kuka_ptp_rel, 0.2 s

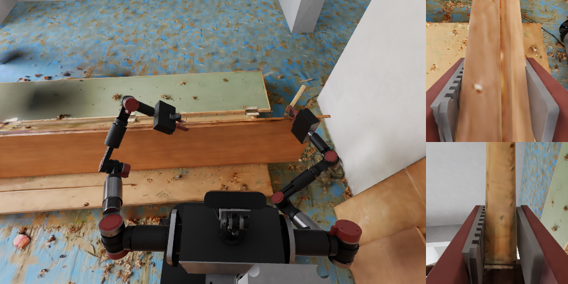R joints 144 -112 -41 -100 26 86 30, 605 -298 470, 90 42 -6, -7 1 -100, 16. L joints -154 -71 121 -75 -85 91 44, 540 201 407, 7 -76 -64, -100 -9 1, 27. Camera -170 48 1347, 55 1 -83, 3 -100 0

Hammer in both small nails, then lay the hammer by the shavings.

R: PTP_REL {A1 -2.54, A2 -5.63, A3 -3.73, A4 -4.58, A5 -3.00, A6 -1.91, A7 1.35}
R: GRIP(0.0)
L: GRIP(0.0)
